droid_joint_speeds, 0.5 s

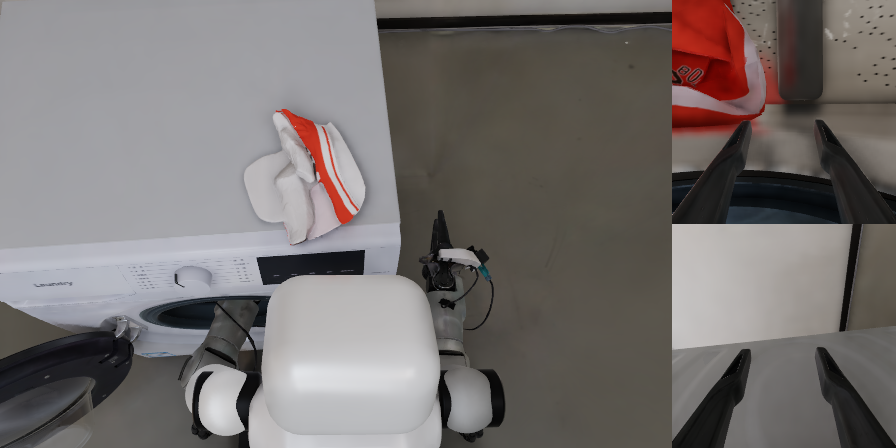R joints -8 -5 -3 19 97 6 0, 366 -208 490, 99 -6 -10, -10 6 -99, 41. L joints -10 21 -27 20 -80 -3 28, 301 96 426, 59 -63 -51, 4 -60 80, 41. Camera -37 16 1610, 33 -1 -94, -1 -100 0

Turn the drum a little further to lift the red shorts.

[0.00, 0.00, 0.00, 0.00, 0.00, 0.00, 0.00, 0.00, -0.08, -0.03, -0.06, 0.03, 0.06, 0.22, 0.05, 0.01]
